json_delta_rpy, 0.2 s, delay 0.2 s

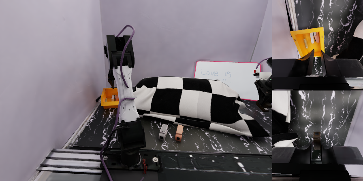R 308 -361 107, 41 -3 -91, -2 -100 3, 24. L 454 451 117, 37 2 -93, 7 -100 0, 23. Camera -330 279 406, 93 5 -37, 5 -100 1

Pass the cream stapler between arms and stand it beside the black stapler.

{"right": {"position": {"x": -0.4, "y": 0.4, "z": -0.9}, "rotation": {"roll": -0.2, "pitch": -0.2, "yaw": 0.2}, "grip": 0.00}, "left": {"position": {"x": 0.4, "y": 3.8, "z": -3.7}, "rotation": {"roll": 0.2, "pitch": 0.4, "yaw": 1.0}, "grip": 0.28}}
